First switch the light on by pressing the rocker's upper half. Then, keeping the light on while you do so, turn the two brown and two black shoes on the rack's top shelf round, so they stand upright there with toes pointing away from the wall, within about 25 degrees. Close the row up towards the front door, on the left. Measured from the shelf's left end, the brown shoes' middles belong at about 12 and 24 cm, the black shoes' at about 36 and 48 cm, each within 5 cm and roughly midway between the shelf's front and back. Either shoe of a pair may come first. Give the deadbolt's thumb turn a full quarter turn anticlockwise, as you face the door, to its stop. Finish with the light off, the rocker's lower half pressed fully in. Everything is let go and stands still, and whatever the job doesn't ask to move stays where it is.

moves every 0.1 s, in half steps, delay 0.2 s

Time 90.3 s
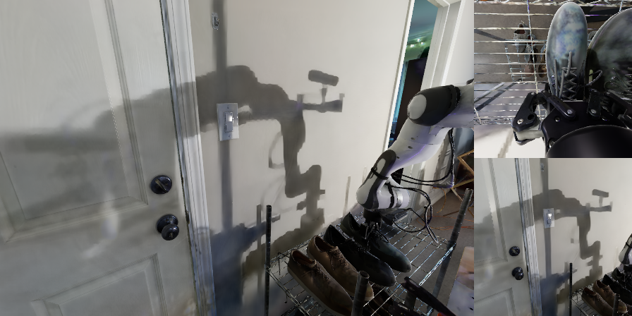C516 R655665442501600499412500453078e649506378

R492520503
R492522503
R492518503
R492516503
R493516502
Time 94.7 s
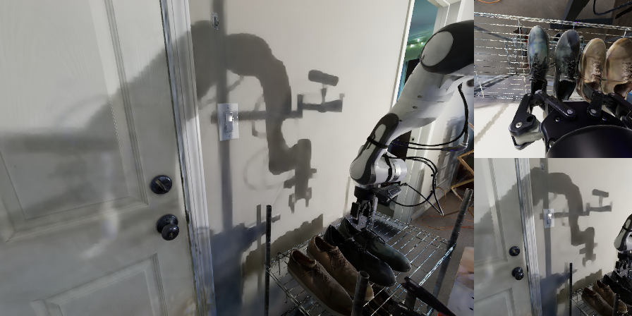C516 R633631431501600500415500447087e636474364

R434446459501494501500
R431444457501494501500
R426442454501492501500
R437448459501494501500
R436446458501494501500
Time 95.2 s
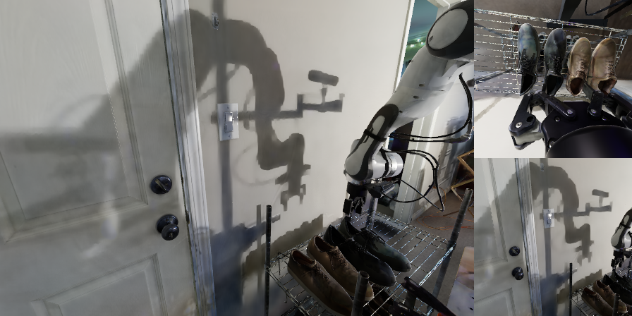C516 R620623426500600501417500444087e632467358

R434444456503494500500
R427440452504494501500
R439448458503494500500
R436446458504494501500
R436446458504494501500
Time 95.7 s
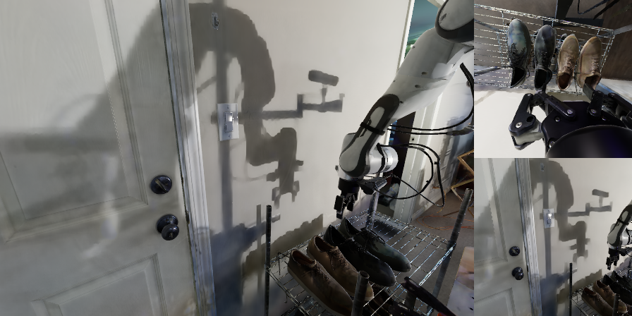C516 R607616421499600502419500441087e627462352

R429442457504492501500
R442450460503494503500
R439448460504494501500
R437446459504494501500
R430444458506492503500
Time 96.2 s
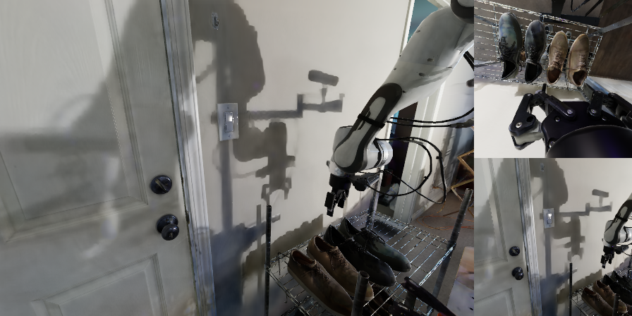C516 R594609416497600505421501438087e623457345

R440452462504494501500
R439450460507494501500
R439448460507494501500
R430446458509492502500
R443452464507494501500
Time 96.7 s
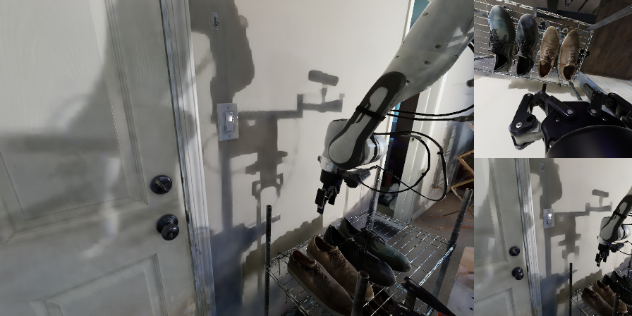C516 R581602411495600507423501436087e621453338

R440452465509494502460
R437450465509494502460
R430448461510492504460
R442454466509494502466
R440454465511494502483
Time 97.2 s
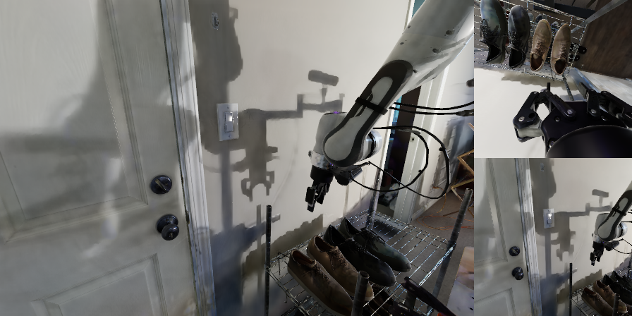C516 R568596406493599511426502433062e618451331

R439452466513492504489
R429450465516492504500
R444456473514492502500
R442456472517492502500
R439456475519490503500
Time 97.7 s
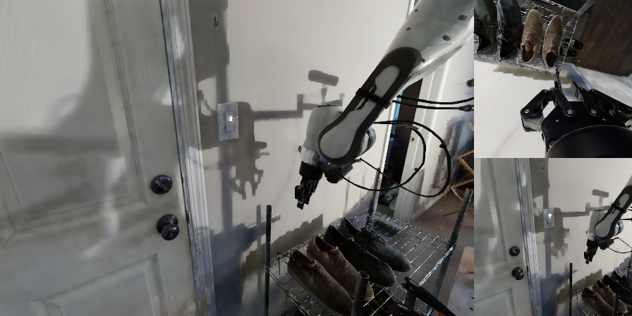C516 R554589400489598515428503431036e616449326

R429454474520490505500
R441460476519490503500
R438458476519490503500
R434456478520490505500
R423452478522490506500
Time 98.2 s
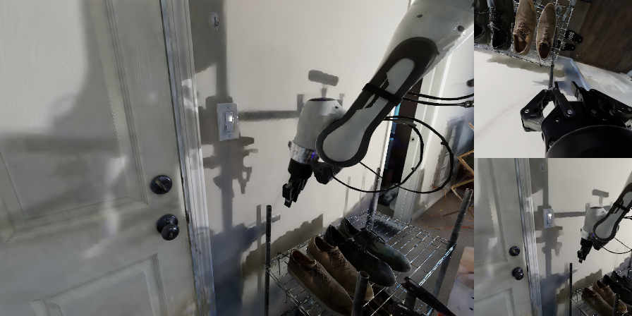C516 R542584395486597522430506429036e615448322

R433458482520490505500
R428456484520490505500
R423456484522490506500
R413452483524490509500
R426460487520490508500
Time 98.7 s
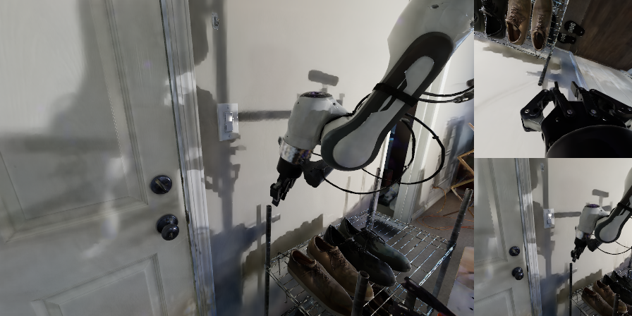C516 R530579390482594530432511427036e614448319

R423462484522490509500
R419464485524490509500
R409464484527490509500
R422474488522492506500
R416478491523492507500
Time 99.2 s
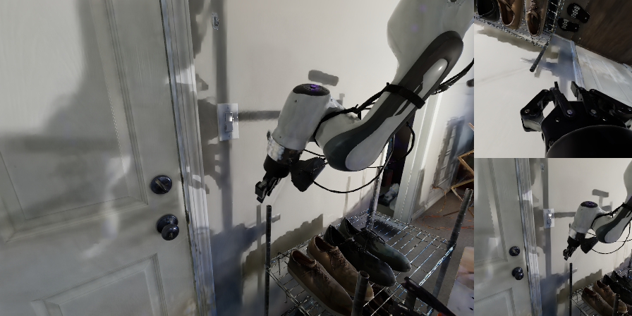C516 R516572385476588541434517427036e613448318

R410482491524490509500
R400482491527490509500
R413490494523490507500
R408490494524490509500
R403488493529490510500
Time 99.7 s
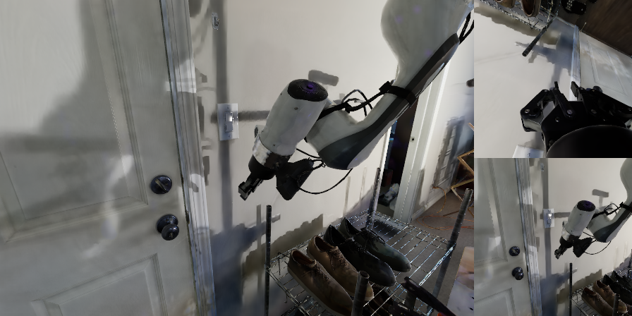C516 R503566380470579553435524428036e609449317

R393486489533490511500
R412492490524492509500
R406492487527492511500
R402490489532492513500
R400490491533492514500
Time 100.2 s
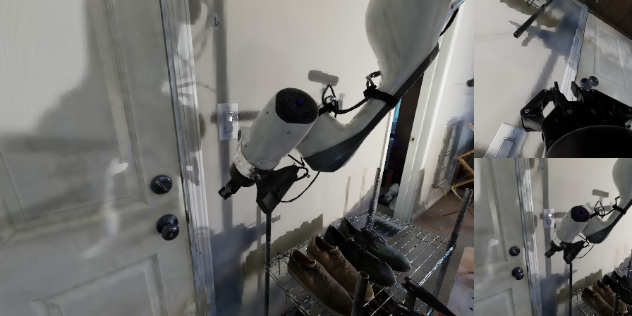C516 R489563377464568564436532430036e603451319

R392492485538490515500e428538510
R384494481539490517500e420546508
R399496486536490514500
R395500488538492515500
R392500491542492516500
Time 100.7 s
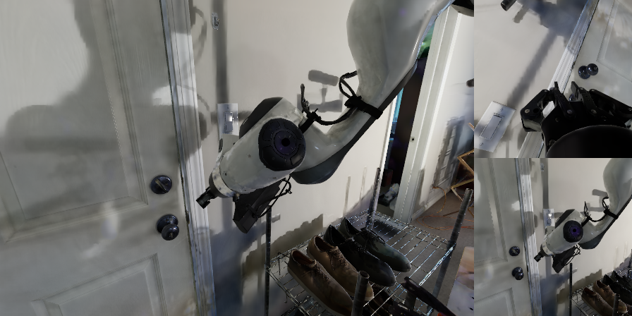C516 R475560373458550576434541437036e595455319

R411502497535492515500
R411508494533492514500
R415508496533492514500
R418504498533492514500
R432506498525494512500
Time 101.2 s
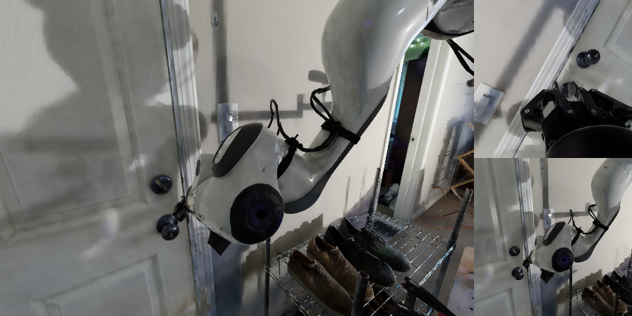C516 R463559370454530583432548445036e584462318

R439508499522494509500
R443504500520494510500
R446500500520494510500
R450502498519494509500
R453504498517494508500
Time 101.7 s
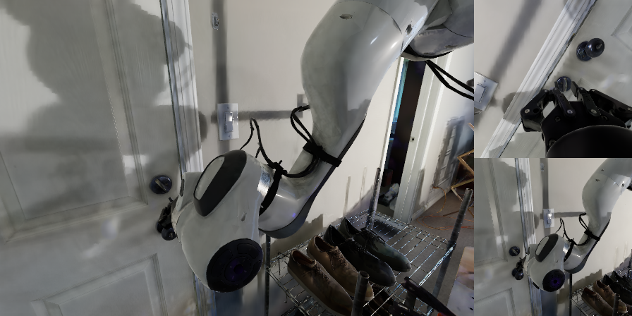C516 R454559368452513587429553453036e575470318

R455506499516492506500
R455506499516492506500
R457506499515494508500
R465506500510494507500
R469506501509494505500
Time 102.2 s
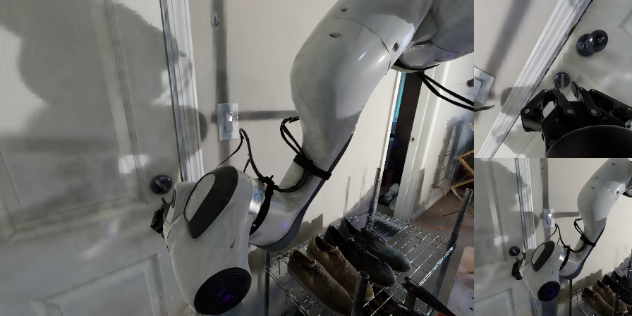C516 R450558368452505587428554457036e571474317

R473504503507494504500
R476502503506494503500
R477502501506494503500
R477504501506492503500
R482506502503494503500
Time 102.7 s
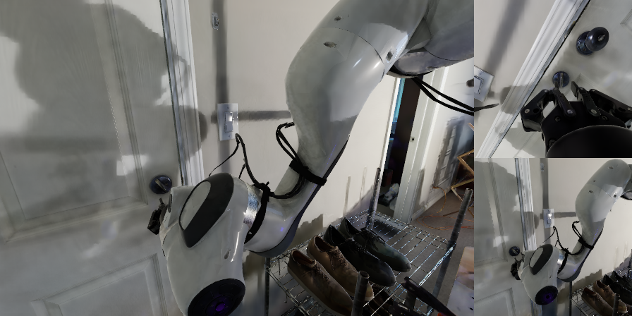C516 R449559367452502588427554458036e570476317

R487508502
R493504502
R496500499
hold
hold
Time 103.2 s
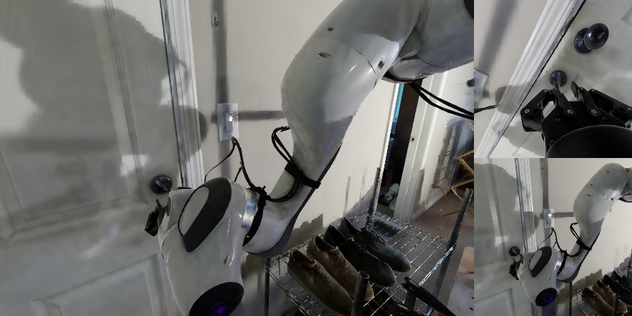C516 R446560368449500586428554458036e568478317

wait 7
R495494514
R490488529499500501500
R482486540
R478488548497500503500
R478492548
R480498536
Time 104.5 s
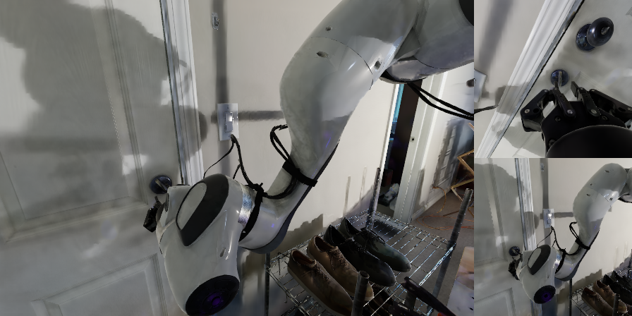C516 R445558370450499586427553457036e568478318

R482506529
R481510524
R480512525
R480514525
R479514526
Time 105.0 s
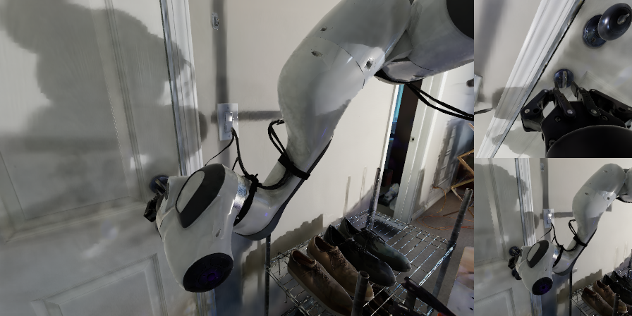C516 R443555375450500586426552457036e569478320

R480514525
R483512522
R485512516
R488510513500500497464
R491510510501500496464
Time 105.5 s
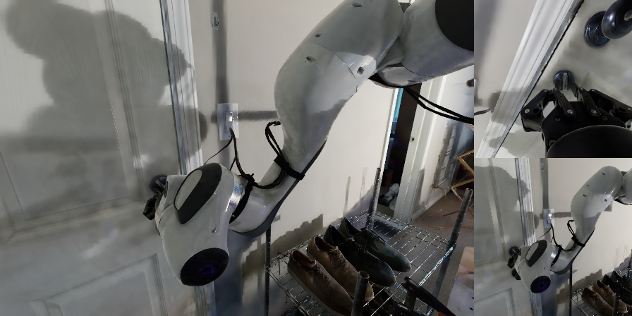C516 R441556378450500586426551457036e568480321

R491510510501500496465
R492510509501500496481
R496506510501502499492
R499506507501500499492
R499506504499500499492
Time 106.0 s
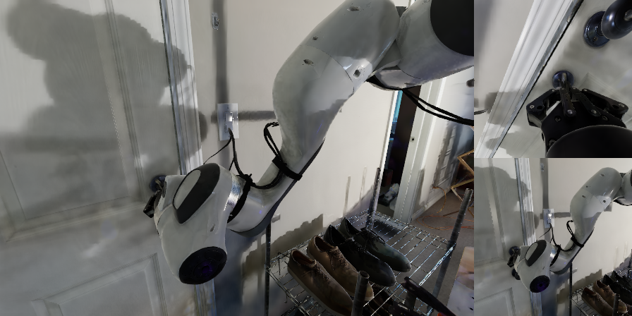C516 R440556379449500586426552457008e567481321

R501506501
R501506501
R501506501
R501506501
R501506501
R501506501
R501506501513500474492
R501506501527500449492
R501506501548500417492
R501506501560502395492
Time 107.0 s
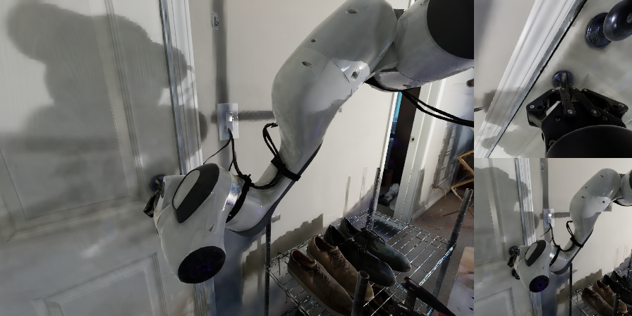C516 R440556379449499586430558459008e567481321

R503506503569502382492
R503504503572504376492
R503504503572504373492
R504502504572506373492
R504500504564506388492
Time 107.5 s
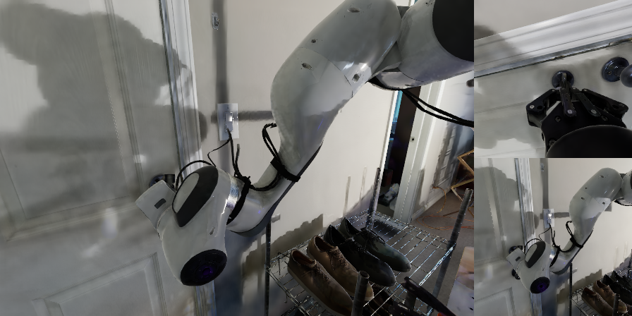C516 R439557379447499585488599494008e566482319

R504498504556506402492
R504498504535506437492
R503496503518506465492
R503496503506506484492
R503496503502504491492
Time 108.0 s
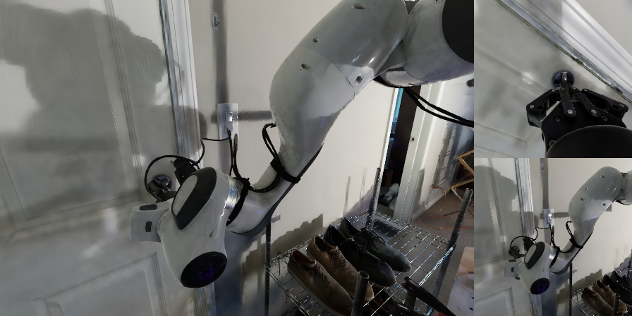C516 R440558379447499585548582531009e565482316

R503496503501504493491
R503496503501504493491
R503496503503504494491
R503496503
R503496503
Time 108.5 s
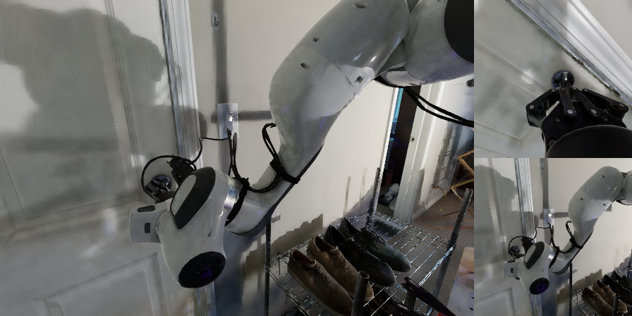C516 R440558379448500585551580532009e565482315

R503496503
R503496503
R503496503
R503496503
R503496503
R503496503
R503496503500502500520
R503496503500502500520
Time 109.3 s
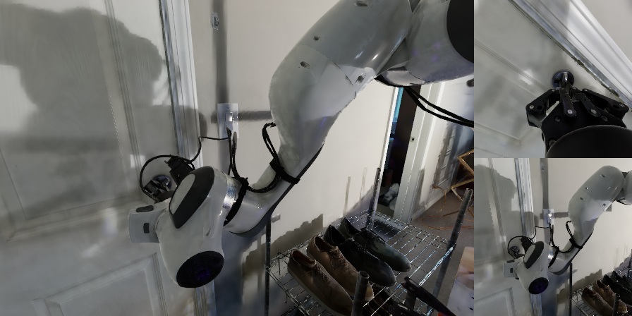C516 R440558379448500586553579532010e565482314

R503496503500502500520
R503500497497500503511
R511506473496498504500
R522508455496498504500
R539506433496498502500
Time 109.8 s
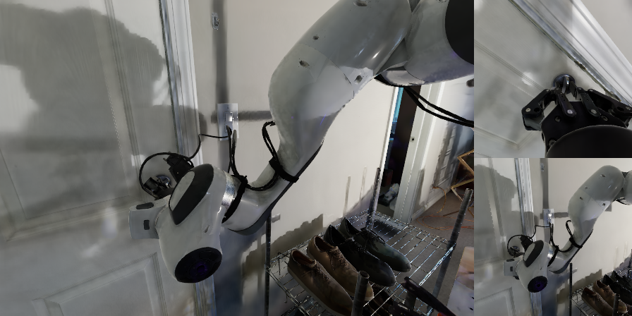C516 R440556381450499586554578532030e565482314

R560502416
R566496419496498499500
R590470449495498485500
R608446482494496471500
R620428520497494459470
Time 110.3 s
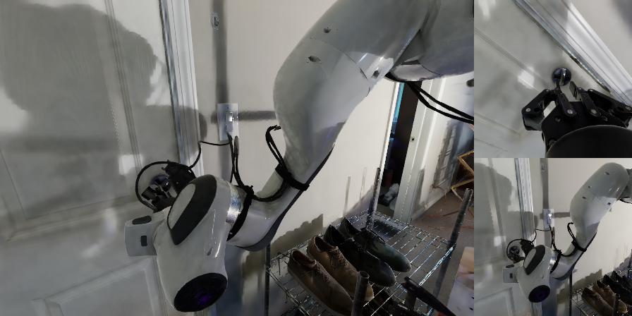C516 R443558371450500587556576532030e567479311

R625420541496492451470
R627422553496492448471
R627428553495490446488
R624434548495488446500
R621438542496486448500
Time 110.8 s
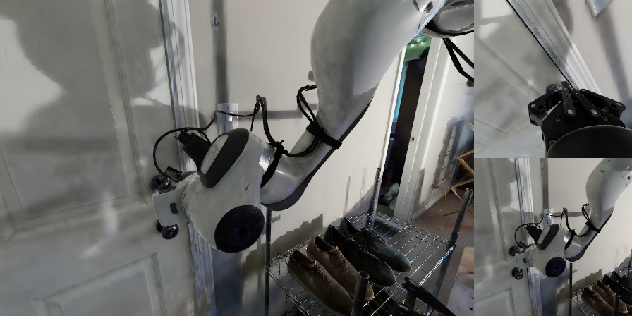C516 R458547379451512586573559534000e581464312

R618438540496486448500
R616440538498484449500
R615440537498482449500
R614442539498482449500
R614442541496480451500
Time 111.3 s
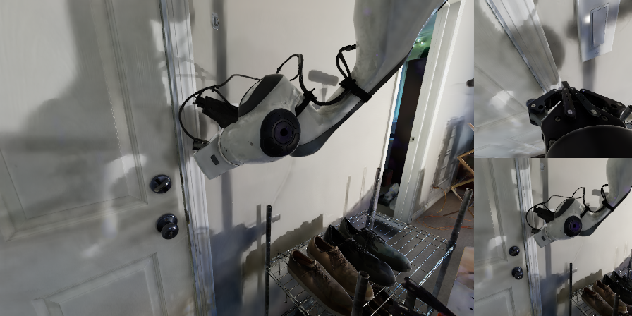C516 R475534392452529583587531539000e599452313

R611442542498480452500
R585458534498482463500
R556474524497486476500
R533492511496490483500
R517504505497492489500
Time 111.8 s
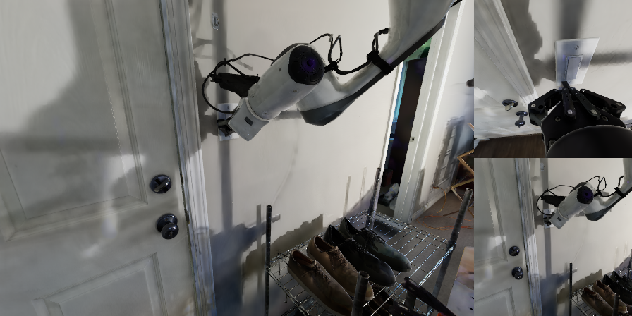C516 R491521405455543578588505548000e612447313

R511506499497494492500
R503504500497496497500
R497504503
R495504506
R490508508
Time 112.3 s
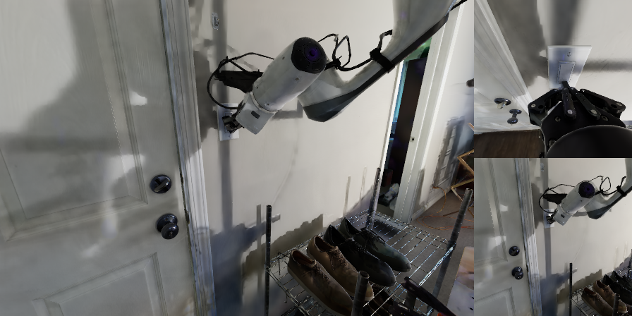C516 R493520408456546577587500549000e614447313

R488512510496496499500
R488514508496496499500
R489514506
R490514505
R490514505
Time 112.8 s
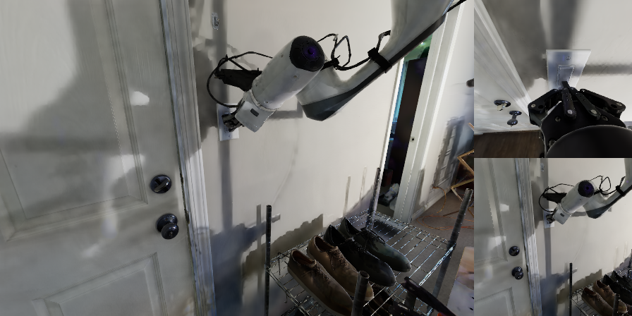C516 R493519409456546577587500550000e614447313

R492512506
R500500500500500500500
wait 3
R508502488
R513502477
R525504455500500500540
R534506439500500500540
R539506436500500500540
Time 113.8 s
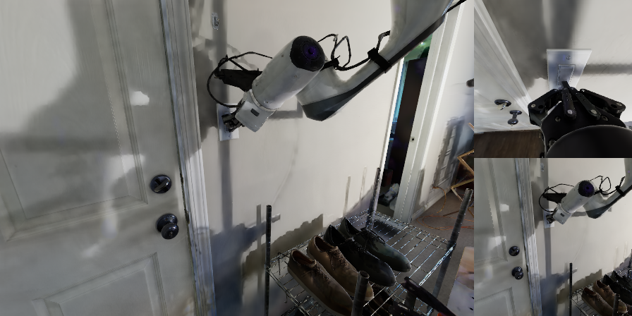C516 R493520409455546577587500550000e614447313

R546502431500500500540
R551498435499502501540
R551496438500502503540
R550496442500502503534
R546498447500502503521
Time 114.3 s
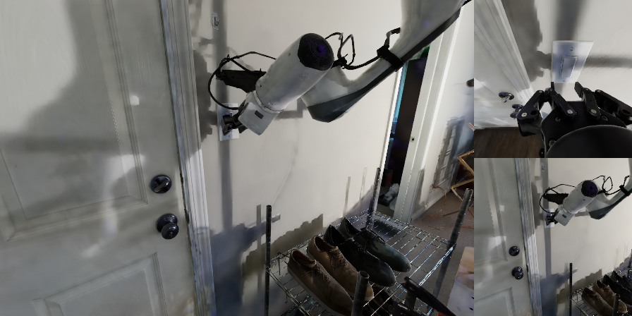C516 R494521403455547576586499552060e617446311

R542500451500502503508
R539500454
R538500456
R538498456
R535498462
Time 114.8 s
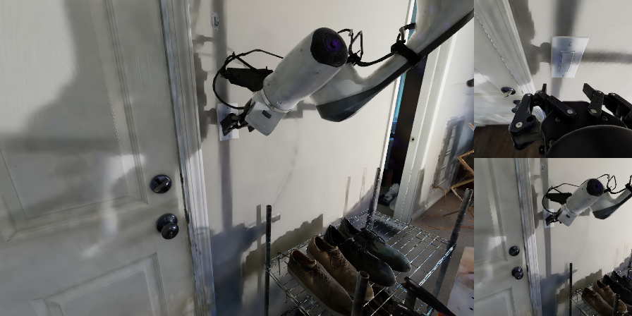C516 R497521398455548575585499552088e621445309

R534496466
R530496470
R528498472
R527498473
R527498473
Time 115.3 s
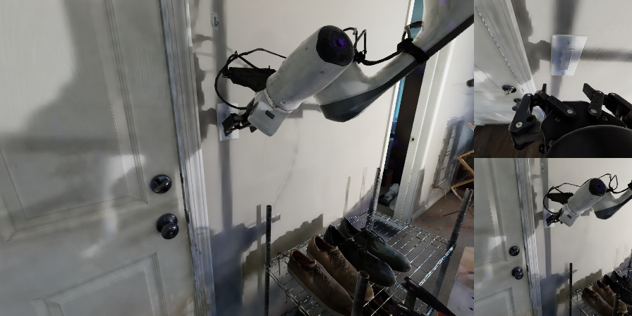C516 R498521397455548575585499552088e622444308

R526496475
R520496481
R514498488
R506500497
R497502503
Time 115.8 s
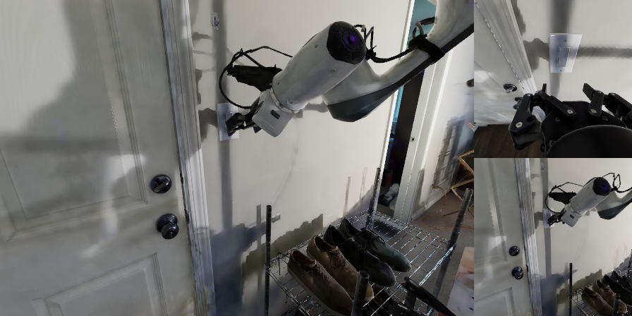C516 R502521393455547576586500551088e625444306

R492502506
R492502506
R492502506
R492502506
R492502506
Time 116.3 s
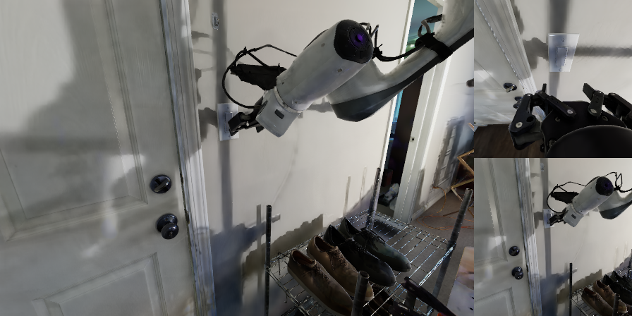C516 R503521392455547576586500551088e627444305

R492502506
R492502506
R492502506
R492502506
R492504506
R493504505
R497502503
R499502501
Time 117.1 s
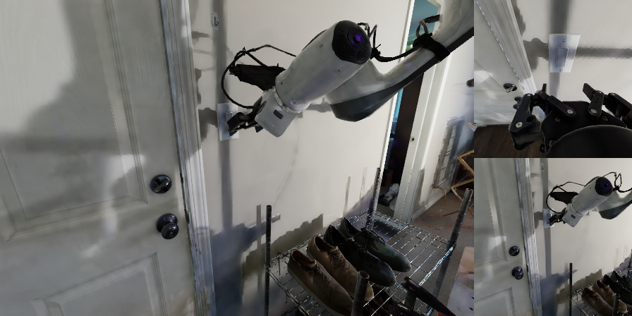C516 R502521393455546576586500551088e627444305

hold
hold
hold
hold
hold
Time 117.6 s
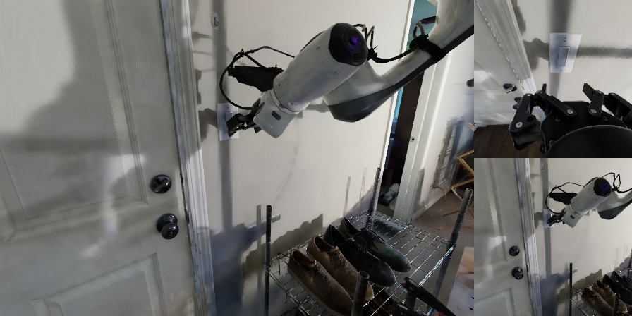C516 R502521393455547576586500551088e626444306

done
